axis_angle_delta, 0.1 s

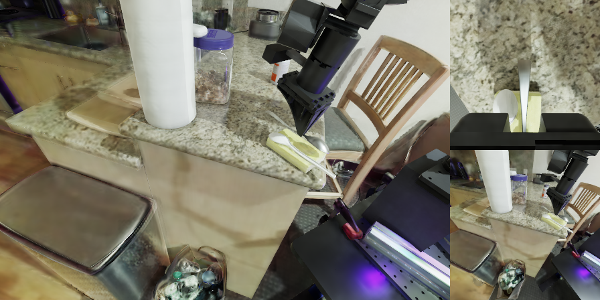R 215 272 55, 22 9 -97, 22 -98 -4, 5. Camera -31 614 328, 64 -39 -67, -47 -88 6

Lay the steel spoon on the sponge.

position: 0.1 0.1 -1.7; rotation: -0.67 0.37 -0.65 3.3; gripper: 0.0
